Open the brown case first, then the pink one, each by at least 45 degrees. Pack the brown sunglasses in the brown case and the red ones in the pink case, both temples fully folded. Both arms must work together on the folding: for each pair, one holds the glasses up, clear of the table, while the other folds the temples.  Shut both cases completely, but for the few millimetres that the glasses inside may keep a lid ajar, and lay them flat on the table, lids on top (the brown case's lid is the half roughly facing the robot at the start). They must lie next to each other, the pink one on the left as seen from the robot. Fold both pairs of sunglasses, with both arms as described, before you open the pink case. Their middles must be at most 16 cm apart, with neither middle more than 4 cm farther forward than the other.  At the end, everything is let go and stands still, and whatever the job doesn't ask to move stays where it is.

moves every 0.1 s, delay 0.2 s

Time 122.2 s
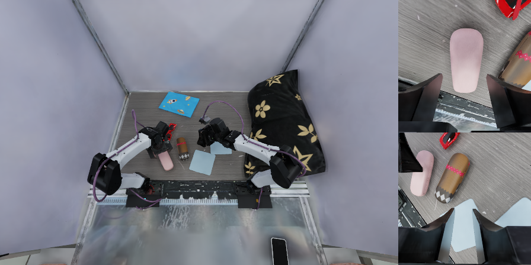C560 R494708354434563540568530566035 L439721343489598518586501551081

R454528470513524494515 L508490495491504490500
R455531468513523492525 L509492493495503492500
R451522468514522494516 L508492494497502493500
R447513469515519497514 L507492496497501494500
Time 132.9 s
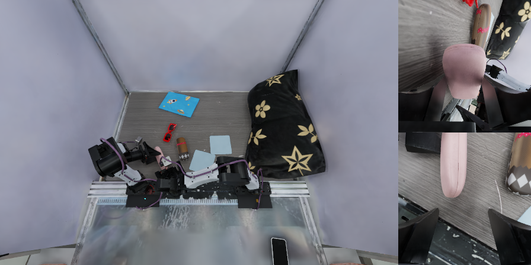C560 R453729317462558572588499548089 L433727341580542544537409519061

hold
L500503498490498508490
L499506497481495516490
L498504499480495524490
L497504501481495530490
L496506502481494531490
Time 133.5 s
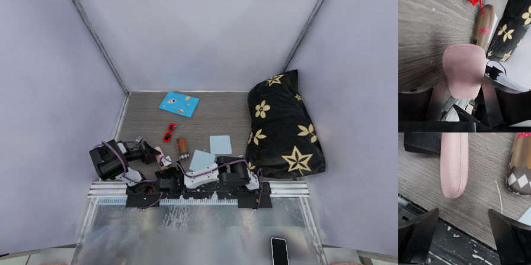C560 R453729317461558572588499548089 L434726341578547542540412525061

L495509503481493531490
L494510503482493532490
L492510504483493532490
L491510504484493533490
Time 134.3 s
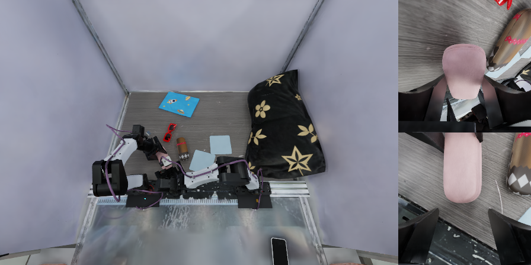C560 R453729317461558572588499548089 L439726341540590518578457545061

R489505518 L492512509491497530490
R488509524501499499500 L492513509493498526490
R487512528 L492514508494499522490
R488511528 L490511506497498516490
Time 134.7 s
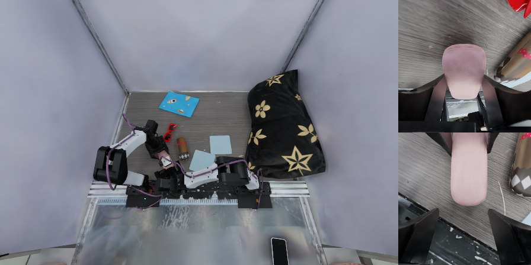C560 R452729318460557572587501548089 L441729342517598503586483548061

R487508524501500500500 L489507505500499512490
R488502517 L489503504503499509490
R489498511 L490501505503500508490
R491496508 L491501505503500507490
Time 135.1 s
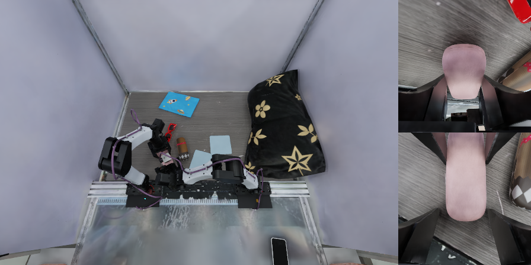C560 R451734324463558572588498547089 L442732343508600497587494549061

R492495507 L492501504503500507490
R493496506 L493501504503500506490
R493496506 L494500504503500504490
R494497506 L496500503502500502490
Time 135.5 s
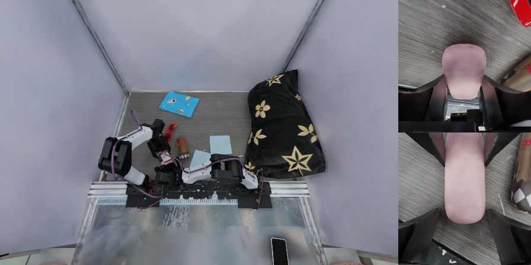C560 R450735325462557573588499547089 L441732343505600498587497549061

R497499505 L498499503
R500500502 L498499502
L498499501
hold
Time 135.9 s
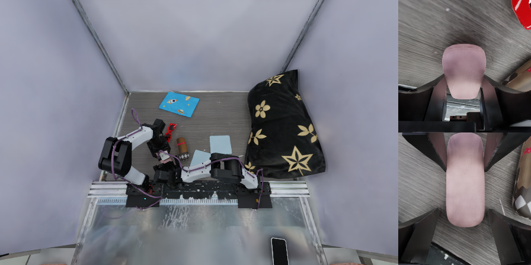C560 R448734327461557573588499548089 L440732344501600499587499549061

hold
R500500499499500500460
R500500499499500500460
R500500499500500500470
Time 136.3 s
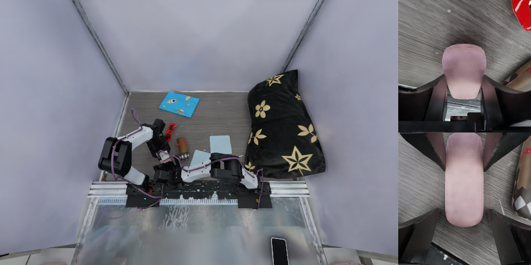C560 R448734327461557572588499548085 L439732344501600499587500549061

R500500499500500500490 L502500500
R500500500500500500490 L502500500
R500500500500500500490 L502500500
L502500500
L502500500
L502500500
hold
L505497502504502491490
L508495503508504484490
L507493502512505478490
L508491502514507474490
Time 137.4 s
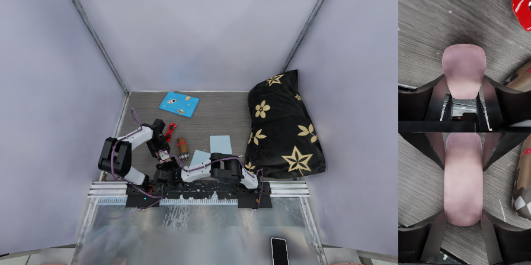C560 R448734327461557572587498548060 L439732344501600500587499549061

R501502499 L508491501514507474490
R501502499 L507492500513508474490
R502503499 L507493499513508474490
R503503499 L506493499514508474490
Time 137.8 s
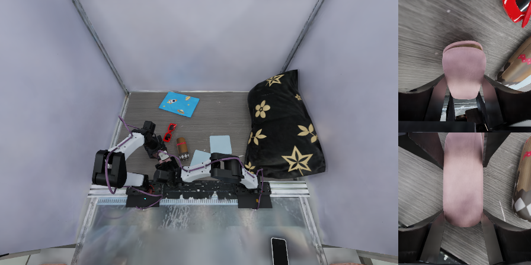C560 R447733327461557573587498549061 L438729344521597513585475547061

R503502500 L506493499514508474490
R504502500 L505492499515508475490
R504502501 L504492498516508475490
R504502501 L503492498517508475490
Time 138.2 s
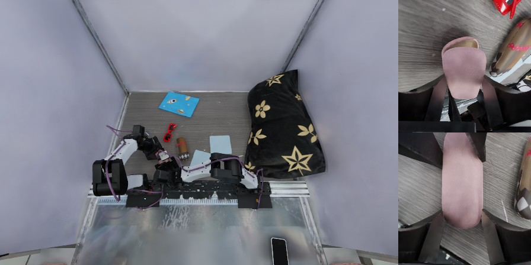C560 R447733327460557572587500549063 L437728343541588523577453543061

R505501502 L502493497518508476490
R505502502 L502493498519508477490
R505502503 L501495497519508477490
R506502503501501497490 L501496497519508477490
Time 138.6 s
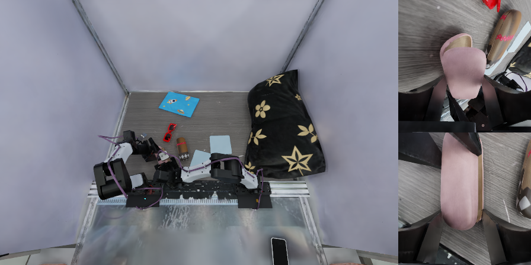C560 R447733326459557571587501549065 L436726342557576532566435537061

R506502504501501497490 L499498496518506478490
R505502503501501497490 L498500495518505480490
R505502503 L496502496515503483490
R505501504 L495504497512501486490
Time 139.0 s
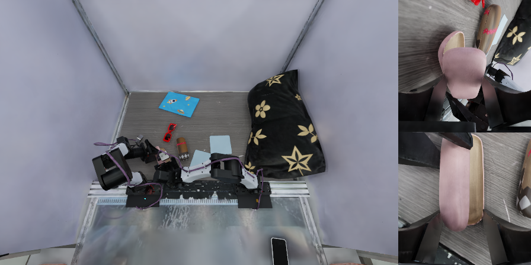C560 R447733326459557571587501549068 L434725341574555540547416528061

R505500505 L496504499509501492490
R504500505 L497504500507502497490
R504500505 L498504501506502500490
R504500505 L497504501505502501490
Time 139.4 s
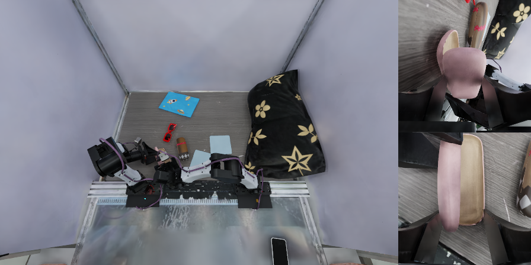C560 R447734326460558571587500550069 L433725340581540544533408522061

R503500505 L497505501505502502490
R503500504 L497505501505501502490
R503499505 L497505501505501502490
R503500505 L497505501504501502490
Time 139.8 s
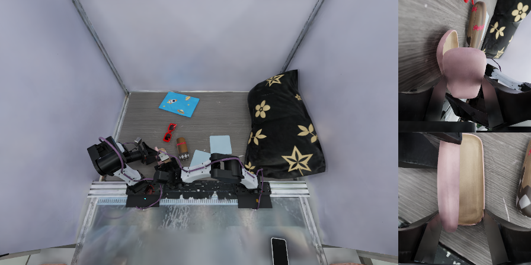C560 R447734326460558571587500549069 L434724340581538544532408521061

R505500505501503499521 L497504501504501502490
R507501506501504499521 L497504501504501502490
R513499494501504498520 L497504501504501502490
R513494479 L498503500
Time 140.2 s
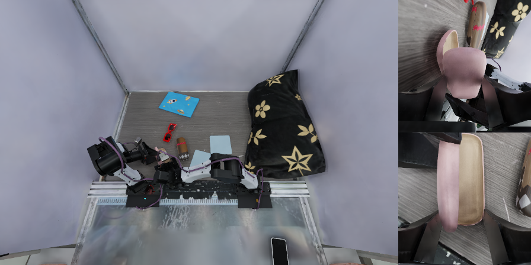C560 R448734326461558571588499548078 L433725340581539544533408520061

R513485469502499500500 L499503500
R514476464502496500500 L499503500
R508476470501495501500
R499477479500495503500
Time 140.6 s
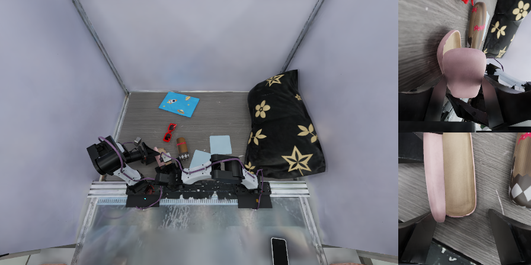C560 R452735324466558574590497544090 L433725340581538545534408517061

R492479488500497506500
R490482491499497506500
R488482491499497507500
R487481490499496507500
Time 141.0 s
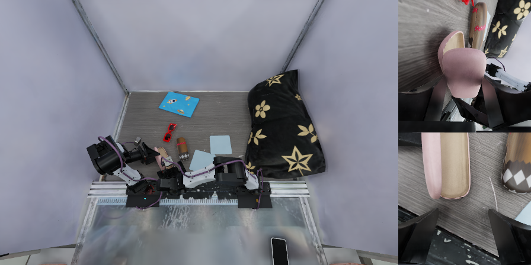C560 R456733320468559574589493545090 L433726340581538545535408516061

R487482491499496507500
R488485491499497506500
R491491494499497504500
R494498497
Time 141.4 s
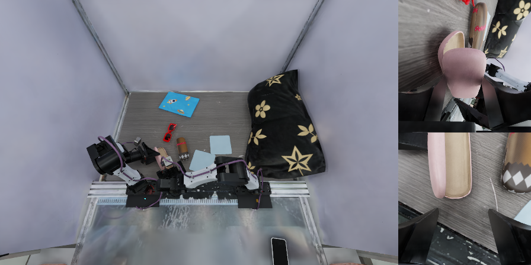C560 R455730318465558574589496545090 L433726340581538545535408517061

R497501499
R498502499
R499503499
R499503499
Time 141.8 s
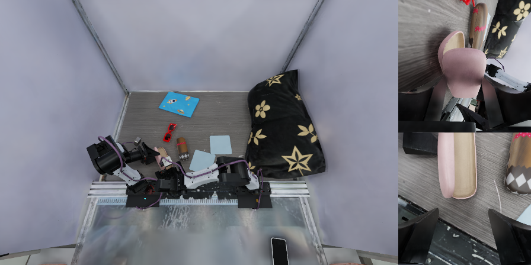C560 R454728317462557573588499547090 L433726340581538545534408517061

R500503499
R500502500
R500502500
hold
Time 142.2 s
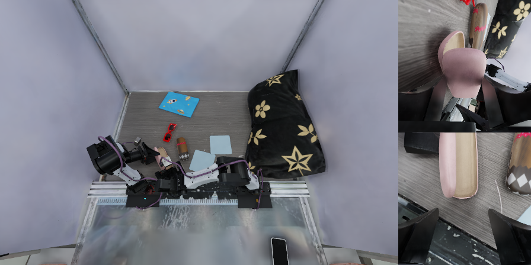C560 R453728317462557572588499548090 L433726340581538545534408517061

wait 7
R505490501500501501500 L500497499502501498490
R510479502500500503500 L500495498504501496490
R526481504500500503500 L499496498504501494490
R541484505500500503500 L498495500504500494490
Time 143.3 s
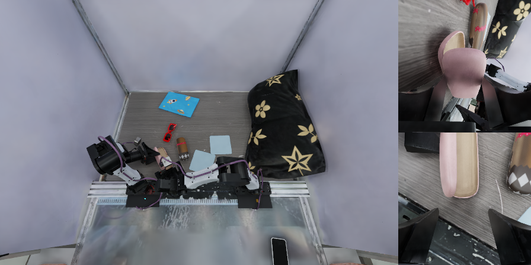C560 R453728317461558572588499548090 L433726340581538545534408517061

R544501504500500501500 L500494499504501495514
R537516504500500498500 L502493497504501497511
R521517503 L499492496504501497509
R511512503 L496492496502500497500
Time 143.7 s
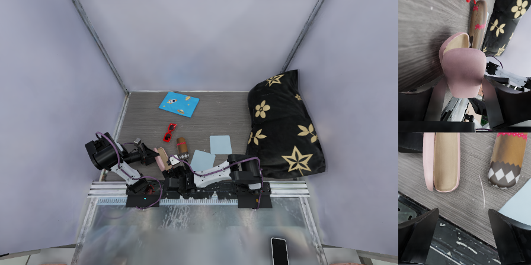C560 R464725318461557572588500548090 L432727339583535544532406515067

R503503502 L494491493500500496500
R502501502 L495491489499501496500
R503502502 L492487485498502496500
R504502502 L490483482497503496500
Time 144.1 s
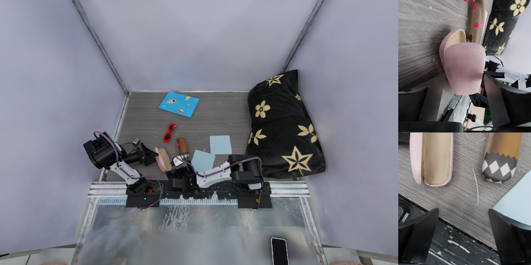C560 R467728318461558572588499548090 L431726339583534544531406513072

R504502502 L483477486493499495500
R504501502 L479472489490495493500
R502499502 L488464500489499501500
R500497501 L498457509490504510500
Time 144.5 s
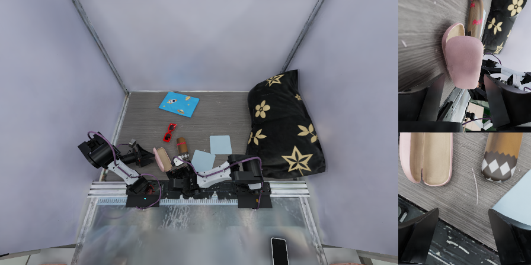C560 R468729318462558572588498548090 L425723336583534545530406515072

R499496500 L508455522492510521500
R499497500 L512455531492512527500
R499498500 L514467541490511529500
L512479550489511532500
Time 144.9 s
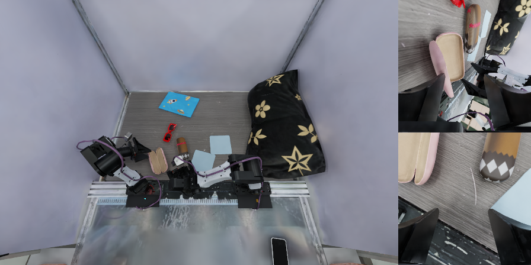C560 R468729318462558572588498548090 L422713341578548540546412514072

L512495557489511535495
L510504562490511538495
L509517563490511540494
L509524562491512541500
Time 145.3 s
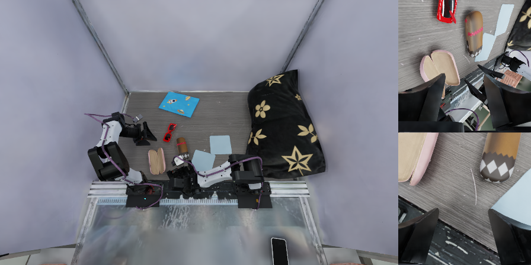C560 R468729318461558572588499548090 L428704354568569524570429506070

L512528558492513541500
L514528555493514541500
L517527548494513538500
L519524543495513535500
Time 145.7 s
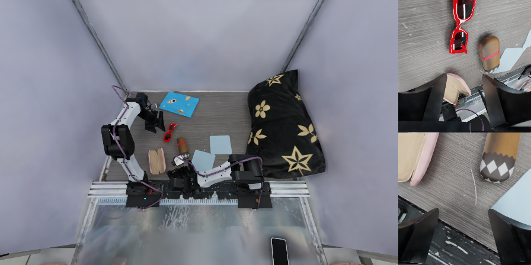C560 R468729318461558572588499548090 L437711378537592507593463492065

L516519534497510527500
L513514527498507521500
L502507512498503514500
L495500502498501510500
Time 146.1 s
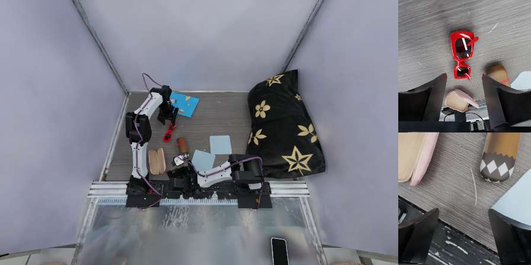C560 R468729318461558572588499548090 L448720394511599501597490477065

L492497495498499507500
L494495495499499505500
L496495498500499503500
L497495498
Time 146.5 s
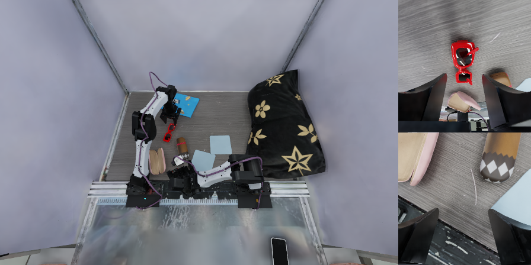C560 R468729318461558572588499548090 L448722396503600499597497475065

L498496499
L499496500
L500496500
L501497500
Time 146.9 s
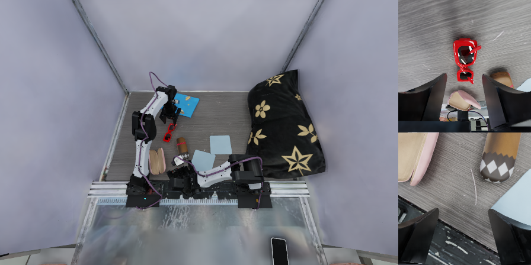C560 R468729318461558572588499548090 L447722396501600499597499475065

L501498500
L501498500
L501498500
L501498500
L501498500
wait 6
L502510503501501500500
L504521506503501500500
L504529506
L503533505
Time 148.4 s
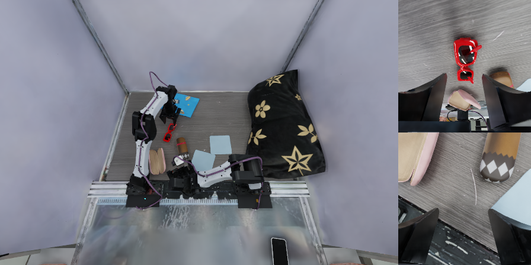C560 R468729318461558572588499548090 L447722396501600499597499475065

L501529504501500500500
L500527503500500500500
L499522501
L499519499
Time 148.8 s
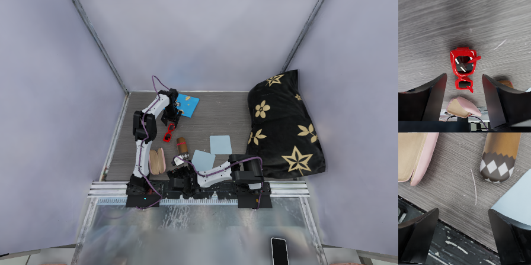C560 R468729318461558572588499548090 L448728396501600500597499475065

L499516499
L498514499
L498514499
L498514498
